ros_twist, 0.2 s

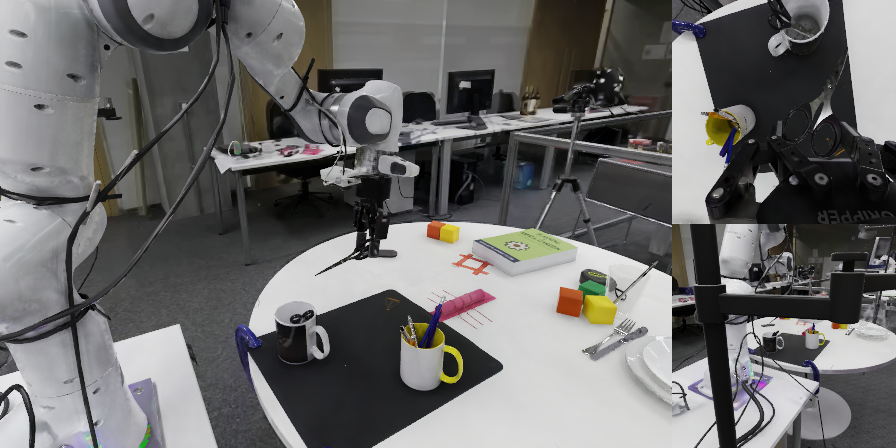R 544 77 210, -18 -10 -98, 15 98 -13, 65. Camera 123 -579 583, 43 82 -37, 88 -48 -2

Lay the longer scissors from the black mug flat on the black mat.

twist: {linear: {x: 0.034, y: 0.004, z: -0.135}, angular: {x: 0.21, y: 0.40, z: -0.01}}
gripper: {position: 0.025}
